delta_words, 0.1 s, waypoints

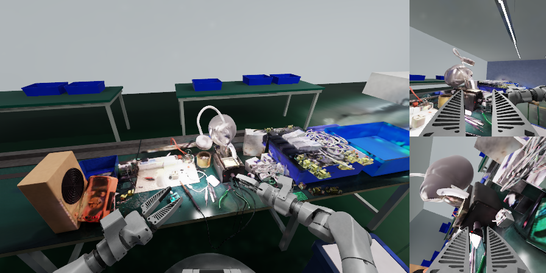R 167 558 560, -62 20 76, 45 89 12, 35. L -109 463 389, 70 -18 69, 69 -9 -72, 60. Base. Camera 614, 0 50 86, 100 0 0

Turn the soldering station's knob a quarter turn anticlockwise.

R left 5 down 5 away 3 tipaway 0 close 5 L down 1 tipnear 1 open 1 B500500500
